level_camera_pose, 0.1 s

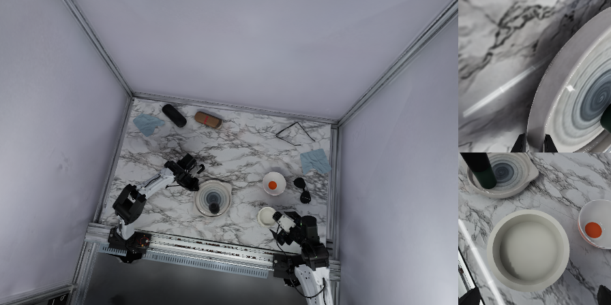R 223 1238 70, -51 73 46, 66 -2 75, 94. L -155 1411 246, 41 87 -27, 75 -49 -44, 16. Camera 1439, 1 96 30, 100 -1 0
R556809267449573546566498575094 L461853312541587473575451456016

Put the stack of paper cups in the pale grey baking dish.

R555810265444571543562500579094 L461853312541587473575451456015
